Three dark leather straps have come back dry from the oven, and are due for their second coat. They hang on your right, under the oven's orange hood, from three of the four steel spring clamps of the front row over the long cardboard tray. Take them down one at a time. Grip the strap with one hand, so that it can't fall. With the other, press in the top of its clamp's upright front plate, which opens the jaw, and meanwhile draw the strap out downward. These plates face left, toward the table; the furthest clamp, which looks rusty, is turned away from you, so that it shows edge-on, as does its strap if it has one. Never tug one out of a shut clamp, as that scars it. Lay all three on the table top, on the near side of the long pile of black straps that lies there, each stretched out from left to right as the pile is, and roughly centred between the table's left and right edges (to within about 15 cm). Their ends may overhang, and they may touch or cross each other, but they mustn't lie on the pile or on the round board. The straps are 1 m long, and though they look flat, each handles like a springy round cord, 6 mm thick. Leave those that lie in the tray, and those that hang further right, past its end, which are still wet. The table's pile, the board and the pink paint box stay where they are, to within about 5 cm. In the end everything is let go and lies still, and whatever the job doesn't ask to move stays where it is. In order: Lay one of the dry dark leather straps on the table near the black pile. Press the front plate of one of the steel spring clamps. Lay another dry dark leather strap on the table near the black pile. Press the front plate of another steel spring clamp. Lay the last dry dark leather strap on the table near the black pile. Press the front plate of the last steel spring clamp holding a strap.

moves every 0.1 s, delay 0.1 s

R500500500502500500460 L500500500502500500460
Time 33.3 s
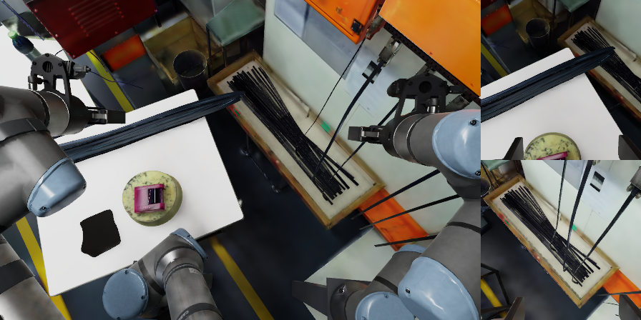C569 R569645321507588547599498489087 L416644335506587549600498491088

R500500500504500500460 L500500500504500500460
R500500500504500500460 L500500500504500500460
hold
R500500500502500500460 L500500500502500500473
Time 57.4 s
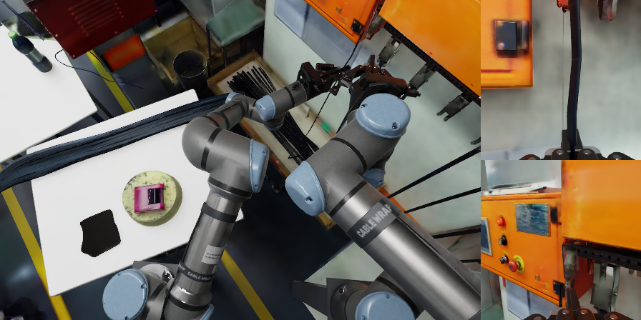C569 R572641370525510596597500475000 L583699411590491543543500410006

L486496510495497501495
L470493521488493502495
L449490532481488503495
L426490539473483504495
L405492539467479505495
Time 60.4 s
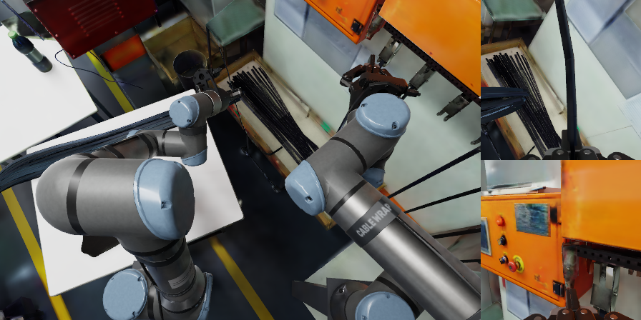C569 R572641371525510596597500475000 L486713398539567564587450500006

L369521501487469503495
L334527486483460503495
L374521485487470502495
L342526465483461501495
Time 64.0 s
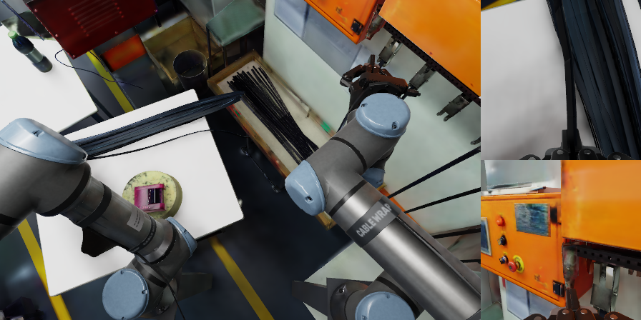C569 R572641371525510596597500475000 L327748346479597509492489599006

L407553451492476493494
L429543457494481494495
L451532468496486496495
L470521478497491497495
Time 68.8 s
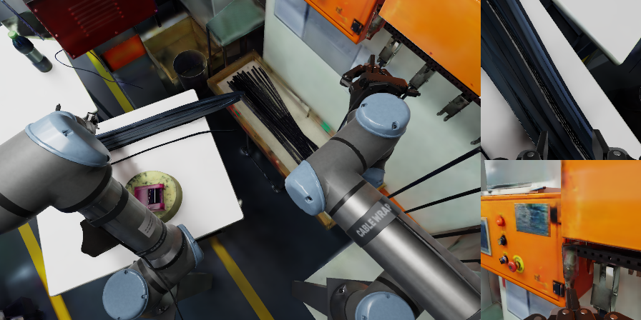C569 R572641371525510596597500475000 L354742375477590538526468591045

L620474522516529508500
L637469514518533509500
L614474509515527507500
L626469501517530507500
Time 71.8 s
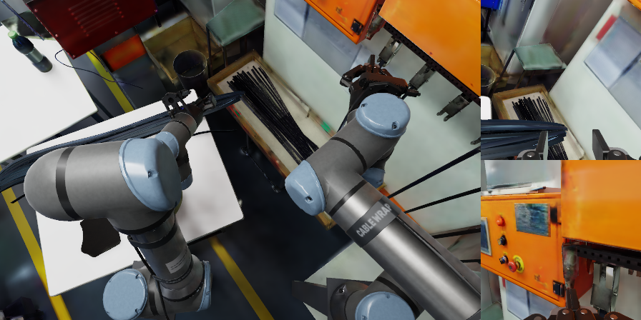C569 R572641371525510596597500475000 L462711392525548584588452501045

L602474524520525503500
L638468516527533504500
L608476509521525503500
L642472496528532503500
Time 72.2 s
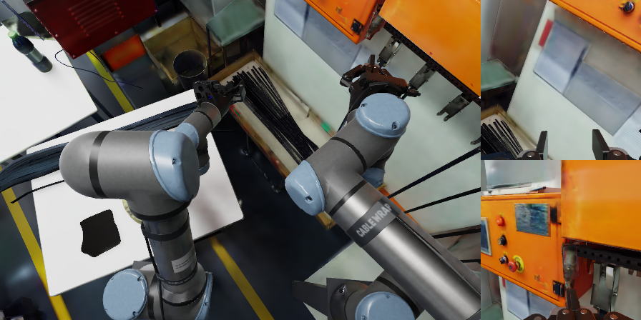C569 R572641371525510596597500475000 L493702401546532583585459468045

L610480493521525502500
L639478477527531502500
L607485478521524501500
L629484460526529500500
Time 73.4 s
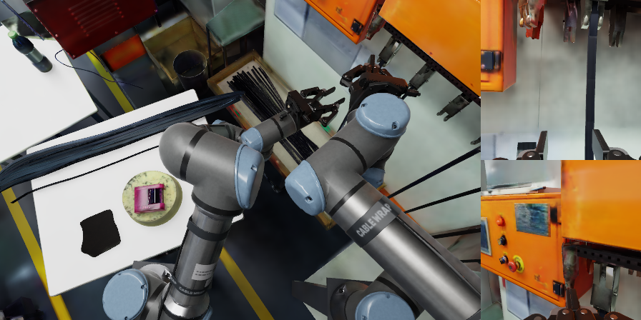C569 R572641371525510596597500475000 L571691379588494547547496412045

L514501489504503500500
L507501495
L503501498
L502501499
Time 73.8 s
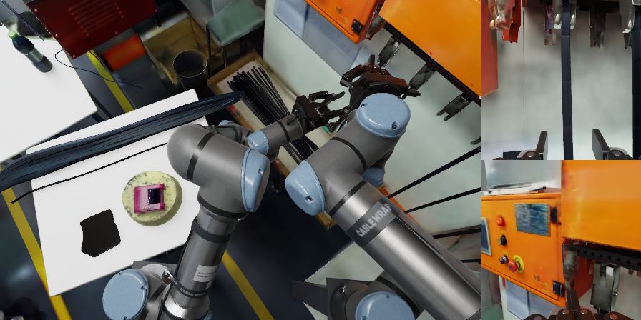C569 R572641371525510596597500475000 L575691375589491544544500410045

hold
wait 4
L509499507
L530497520
L552495531
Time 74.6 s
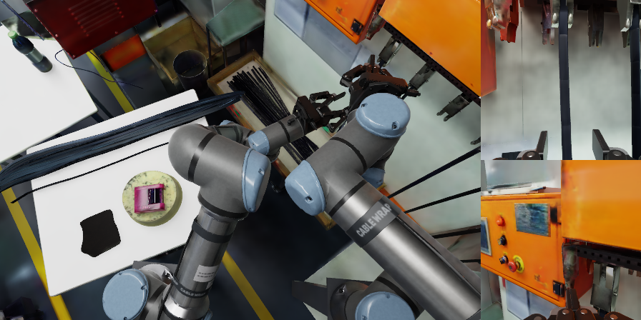C569 R572641371525510596597500475000 L577692376590491543544501410045

L557494533
L547495525
L531497516
L518498509
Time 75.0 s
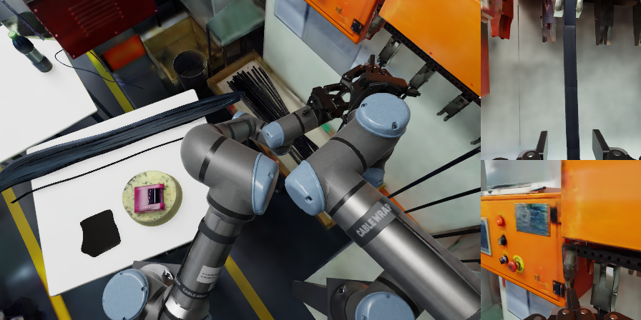C569 R572641371525510596597500475000 L588690383590491543544500410045

L509499504
L504500502
L502500501
hold
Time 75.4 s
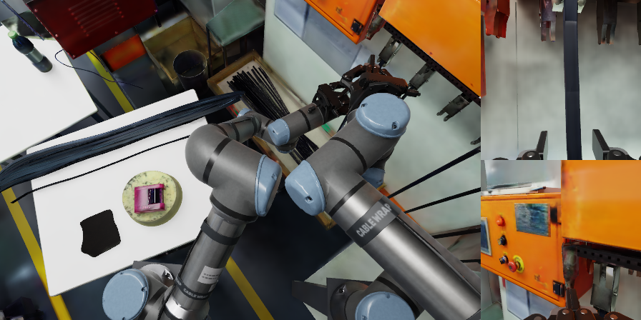C569 R572641371525510596597500475000 L591690384590491543544500410045

hold
hold
L499500500499500500460
L499500500500500500460
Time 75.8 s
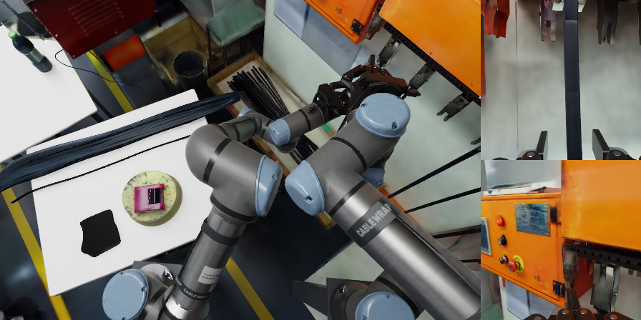C569 R572641371525510596597500475000 L592690384590491544544500410045

L499500500500500500460
hold
L499499500500500500470
L499498500500500500485
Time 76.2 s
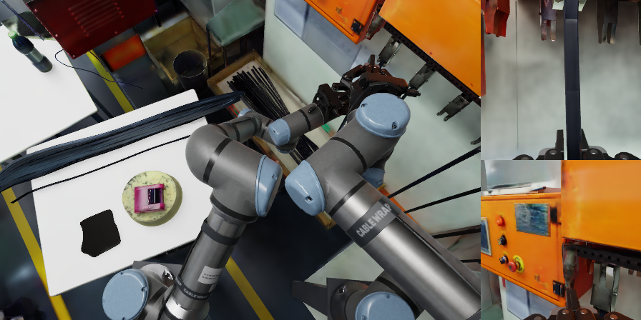C569 R572641371525510596597500475000 L592690384590491544544500410011

L500497500500501500494
L500497500500501500494
L500497500500500500494
L500497500
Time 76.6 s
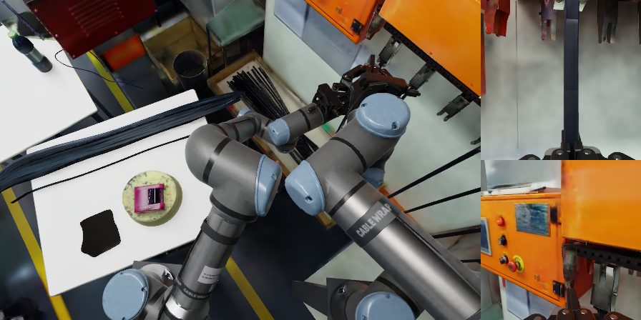C569 R572641371525510596597500475000 L591690384590492543543500410006

L500497500
L500497500
L501497500
L501497499
L501498499
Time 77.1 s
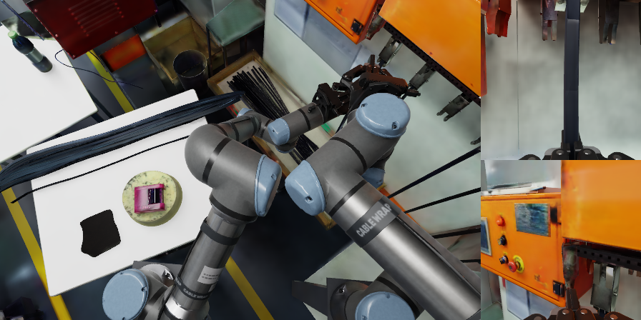C569 R572641371525510596597500475000 L591690384590492544544500410006

hold
hold
hold
R511500510
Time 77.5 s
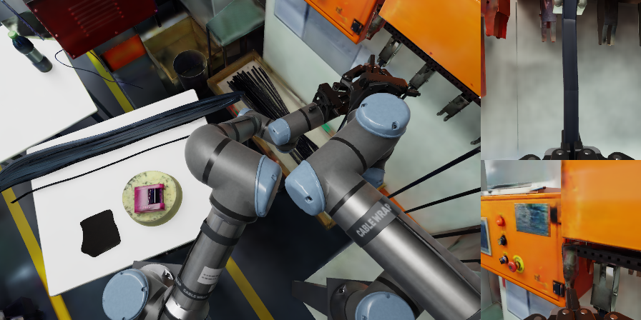C569 R572641371525510596597500475000 L591689384590492544544500410006

R533500528
R546500537
R542499533
R531499524
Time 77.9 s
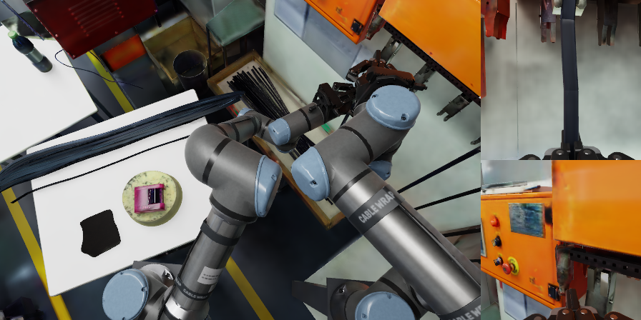C569 R578641375525510596597500475000 L591689384590491544544500410006

R519499514
R510500507
R505500503
R502500501
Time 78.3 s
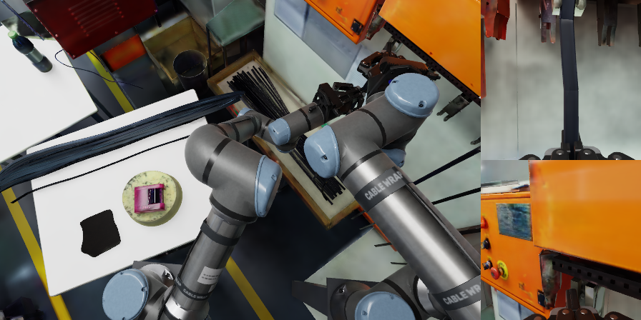C569 R584641380525510596597500475000 L591689384590491544544500410006

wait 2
R498500499
R498500499
R498500499
hold
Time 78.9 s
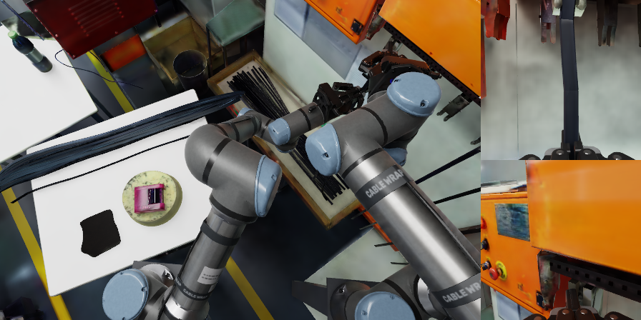C569 R584641380525510596597500475000 L591689384590491544544500410006

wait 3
R502500500
R502500501
R503500502
R503500502
R503500502
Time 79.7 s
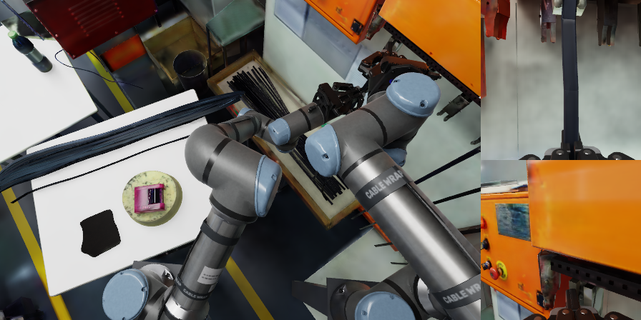C569 R584641380525510596597500475000 L591689384590491544544500410006

R503500503
R503500503
R502500503
R502500503
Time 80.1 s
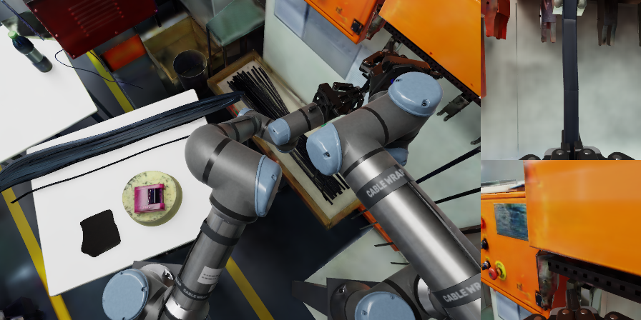C569 R585641380525510596597500475000 L591689384590491544544500410006

R502499503
R503499504
R502499503
R502500503
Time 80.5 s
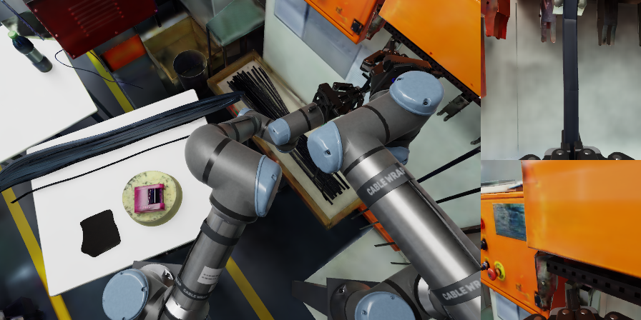C569 R586641381525510596597500475000 L591689384590491544544500410006

R502500503
R503500503
R502500502
R502500502
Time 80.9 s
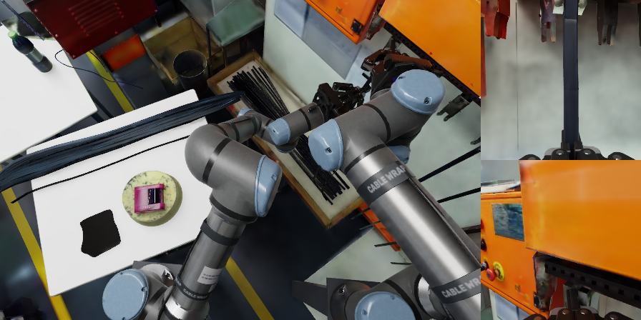C569 R586641381525510596597500475000 L591689384590491544544500410006

R503500503
R500500500
hold
hold
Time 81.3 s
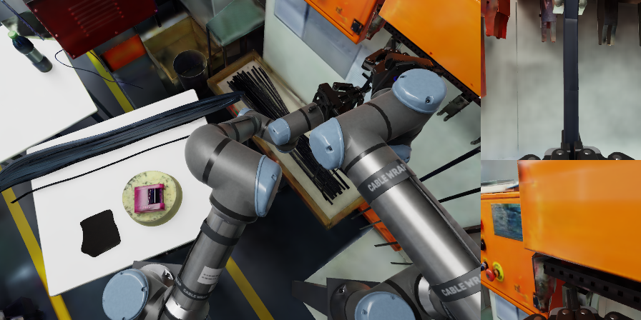C569 R586641382525510596597500475000 L591689384590492544544500410006

hold
R501500500
R502500501
R503500502
R503500502
R503500502
R502500501
hold
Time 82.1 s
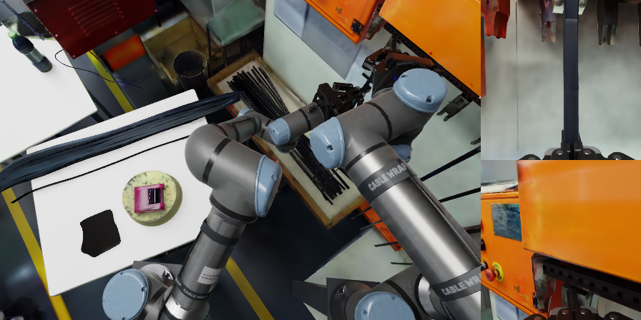C569 R587641382525510596597500475000 L591690384590492544544500410006

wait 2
L498510499
L493530495
L491540493
L491536494
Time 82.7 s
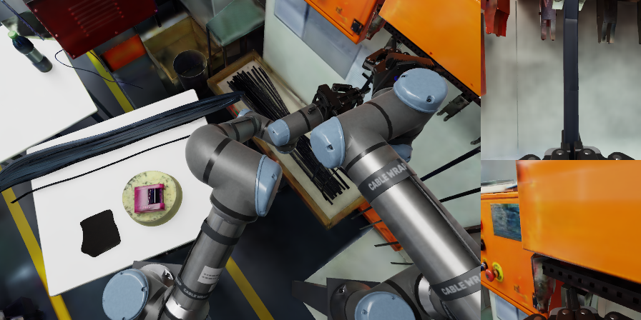C569 R587641382525510596597500475000 L591692384590491544544500410006

L493526495
L496515497
L498508499
L499504499
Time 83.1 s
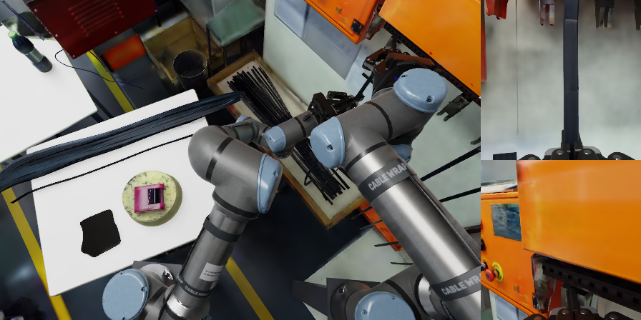C569 R587641382525510596597500475000 L589699382590491544544500410006

L500502500
hold
hold
hold
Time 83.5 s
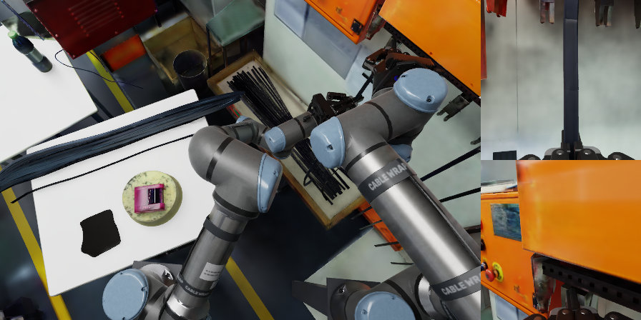C569 R587641382525510596597500475000 L589700382590491544544500410006

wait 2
R502499482500501500500
R508498441499504500500
R518500403499507500500
R523503395500507500500
R520504416500506500500
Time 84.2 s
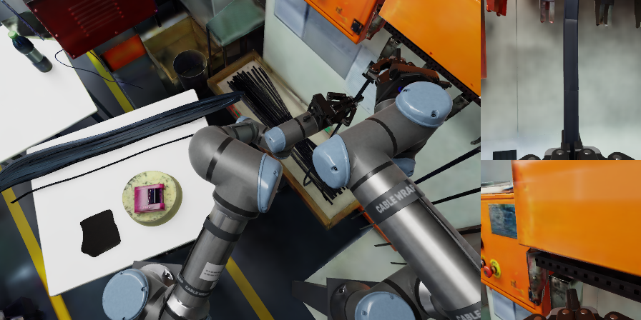C569 R588641371527511596596500473000 L589700382590492544544500410006

R516504445500504500500
R510503471
R505502486
R502501494
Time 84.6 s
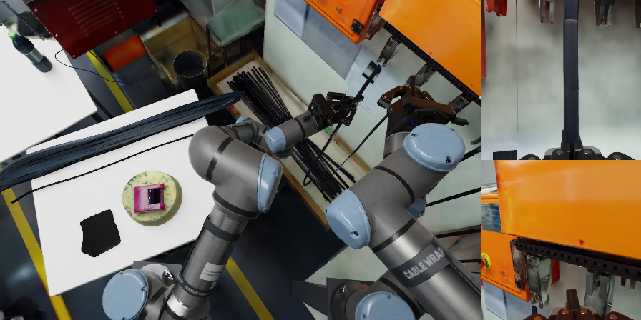C569 R593641355531511594595500469000 L589700382590492544544500410006

R501501497
hold
hold
hold
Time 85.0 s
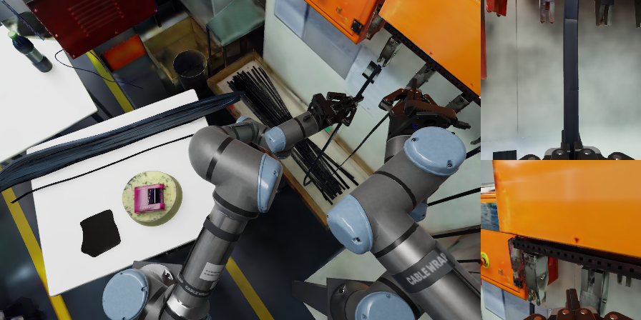C569 R593642354531511594595500468000 L589700382590492544544500410006

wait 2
L494499505498498501494
L477497518492494502494
L450496535484488504494
L418497550474481506494
L384501557465474507494
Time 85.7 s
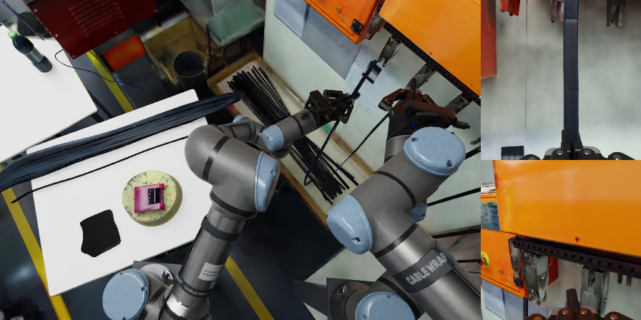C569 R593642354531511594595500469000 L584699386588495548548496412006

L401502545471478506494
L379509538466473506494
L362517524462469506494
L386517514469475504494
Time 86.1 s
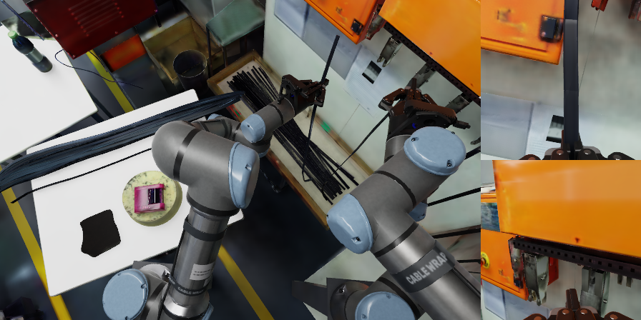C569 R593642354531511594595500469000 L563698397578512561562480424006

L371524500466471504494
L366531483466470504494
L393526482473476503494
L393530471473476503494
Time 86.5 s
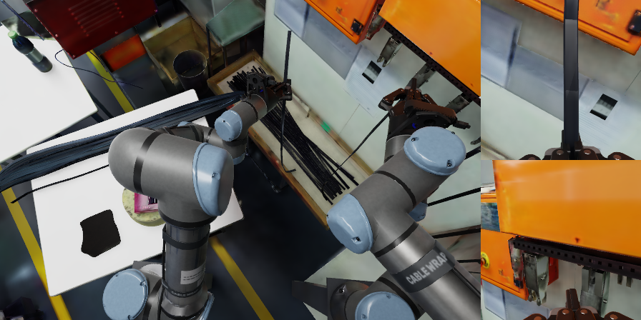C569 R593642354531511594595500469000 L528703400559536572580463453006

L405530466475478503494
L422526467479482502494
L445520474485487501494
L466513483491492501494
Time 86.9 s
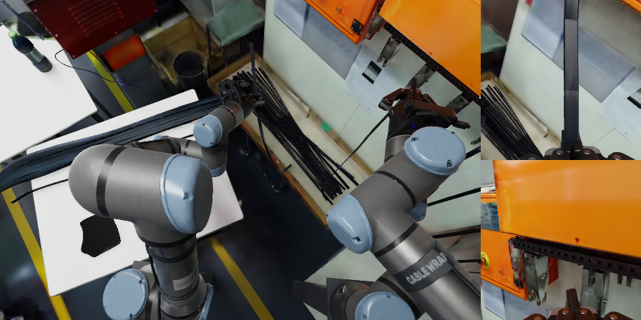C569 R593642354531511594595500468000 L507709394546551573587458474006

L482508490495495501494
L491505495497498500494
L496503497
L498503498
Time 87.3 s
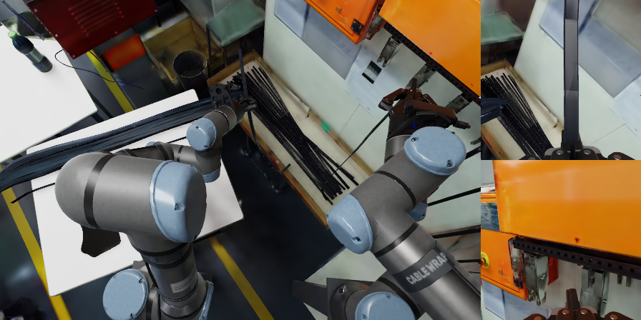C569 R593642354531511594595500468000 L500712390541556572589457483006

L499502499
hold
hold
hold
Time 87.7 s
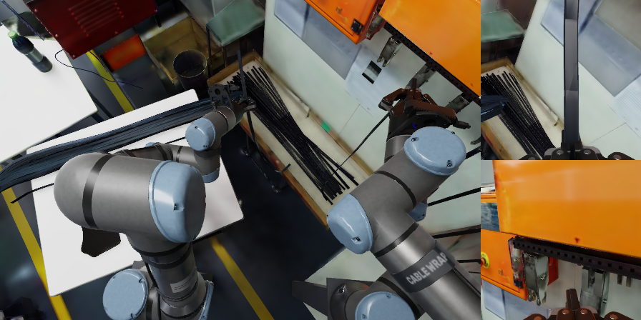C569 R593642354531511594595500468000 L499712390541557571589456484006

L490501503499497501494
L459506509496490502494
L414513514491480503494
L361521513486468504494
L377518510488471503494
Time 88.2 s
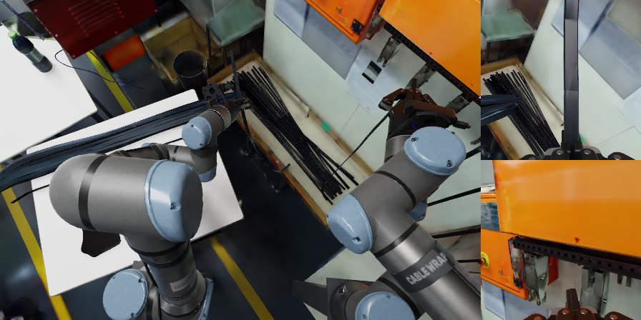C569 R593642354531511594595500468000 L494713391537559572590457489006

L343524499484463503494
L381518495487472503494
L348523478483463503494
L384518479487472502494
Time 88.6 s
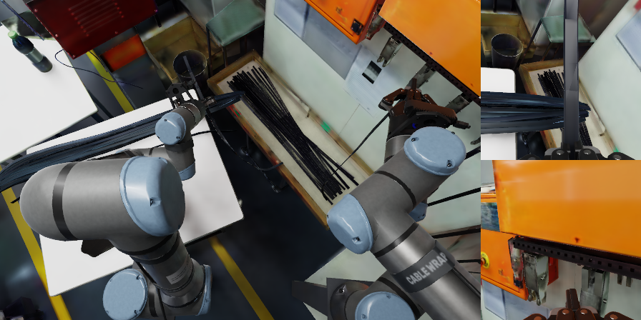C569 R593642354531511594595500468000 L456719393514569571589460521006

L353523459483463502494
L388518464487471501494
L365522443483464501494
L399517453487472501494
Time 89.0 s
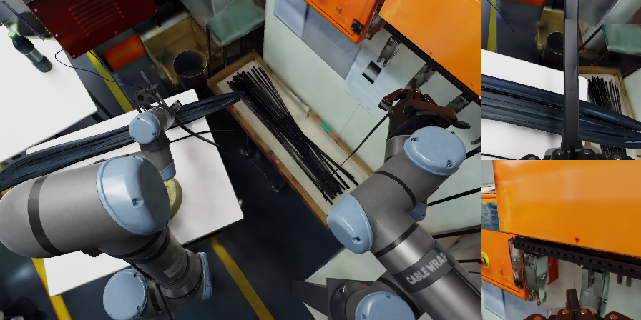C569 R593642354531511594595500468000 L425724386494578563580466549006

L385520434484467501494
L385521421483465500494
L409516433486472500494
L418515431487473500494
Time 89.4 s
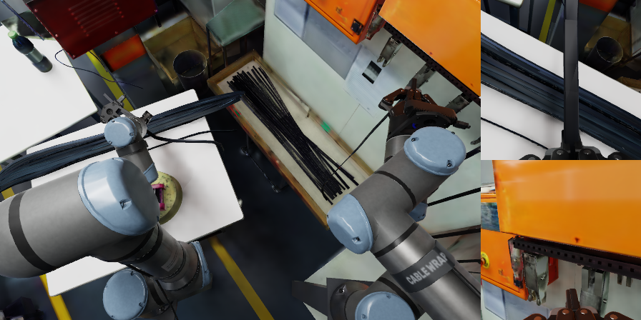C569 R593642354531511594595500468000 L398729371479585548564474573006

L439511444490479500494
L459508460493485500494
L475505475496491500494
L487502486498495500494
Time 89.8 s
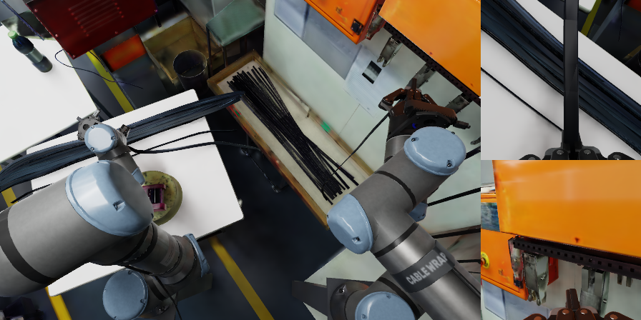C569 R593642354531511594595500468000 L382732357471589536549481585006

L493501493
L497500497
L498500498
hold
